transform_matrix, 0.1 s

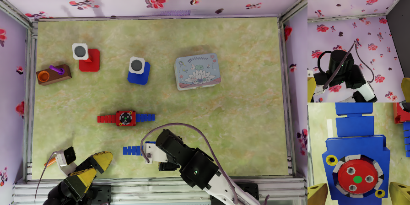R 195 -5 135, -2 41 -91, 100 -7 -6, 66. L 197 163 326, 57 -76 31, -24 21 95, 92. Camera 307 20 862, 9 0 -100, -2 -100 0
right matrix: 0.086 0.996 -0.024 0.195 0.911 -0.069 0.407 -0.005 0.404 -0.057 -0.913 0.135; gripper: 0.066
left matrix: 0.785 -0.237 0.572 0.197 0.617 0.213 -0.758 0.163 0.058 0.948 0.313 0.326; gripper: 0.092

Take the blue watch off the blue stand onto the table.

right matrix: -0.064 0.997 0.051 0.186 0.969 0.050 0.242 -0.012 0.239 0.065 -0.969 0.095; gripper: 0.052
left matrix: 0.785 -0.237 0.572 0.197 0.617 0.213 -0.758 0.164 0.058 0.948 0.314 0.326; gripper: 0.093
